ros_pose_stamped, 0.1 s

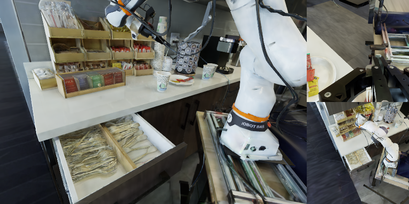R 341 -352 276, -89 -5 -45, -7 100 2, 6. Camera 301 515 361, 9 -89 -46, -98 -15 9
pose: {position: {x: 0.3412, y: -0.3516, z: 0.2761}, orientation: {x: 0.034, y: -0.851, z: 0.008, w: 0.524}}
gripper: {position: 0.0060}

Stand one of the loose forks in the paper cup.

pose: {position: {x: 0.3406, y: -0.3548, z: 0.2313}, orientation: {x: 0.033, y: -0.850, z: 0.018, w: 0.525}}
gripper: {position: 0.0000}
